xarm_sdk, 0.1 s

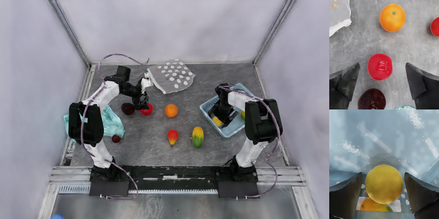R 288 -258 25, 7 -10 -99, -71 -70 2, 75. L 360 137 138, 13 -75 -65, -98 -19 2, 89. Camera -165 16 950, 50 2 -87, 0 -100 -3
right.set_servo_cartesian([288.5, -257.9, 25.2, 178.8, -7.1, -45.0])
right.set_gripper_position(718)
left.set_servo_cartesian([360.4, 137.0, 138.3, 178.2, -49.2, -77.6])
left.set_gripper_position(846)

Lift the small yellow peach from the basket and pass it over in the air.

right.set_servo_cartesian([288.5, -258.2, 25.2, 178.8, -7.1, -45.0])
right.set_gripper_position(656)
left.set_gripper_position(849)
